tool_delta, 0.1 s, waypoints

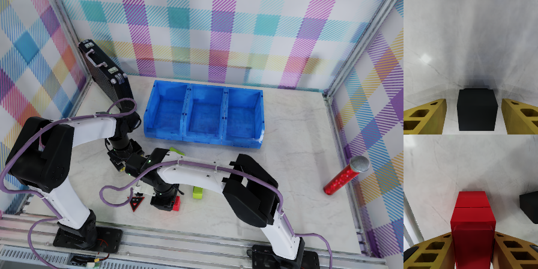R -90 780 275, 3 100 0, 18 0 98, 31. L -249 815 429, 0 100 0, 74 0 67, 55. Camera 833, 2 82 57, 100 -2 0

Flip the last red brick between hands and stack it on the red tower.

R499499509501498501493 L500501500500499500499
